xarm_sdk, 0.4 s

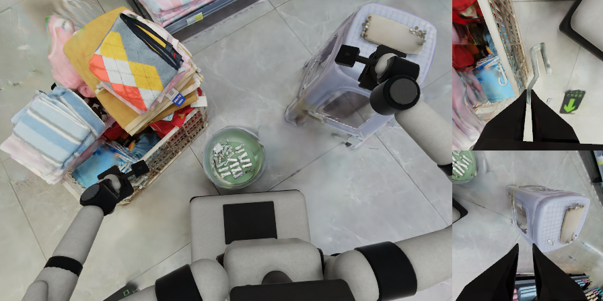R 451 -317 609, 30 -17 -94, 82 -46 35, 23. L 240 411 374, 5 2 -100, -88 -47 -5, 7. Camera 137 86 1249, 22 -2 -98, -8 -100 0
right.set_servo_cartesian([450.7, -317.2, 609.1, 159.6, 0.2, 60.8])
right.set_gripper_position(215)
left.set_servo_cartesian([239.8, 411.2, 374.3, -177.2, -0.5, -61.8])
left.set_gripper_position(66)

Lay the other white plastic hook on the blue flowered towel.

right.set_servo_cartesian([450.8, -317.5, 609.1, 159.5, 0.2, 60.7])
right.set_gripper_position(224)
left.set_servo_cartesian([239.2, 438.6, 377.0, -178.6, -0.5, -59.6])
left.set_gripper_position(7)
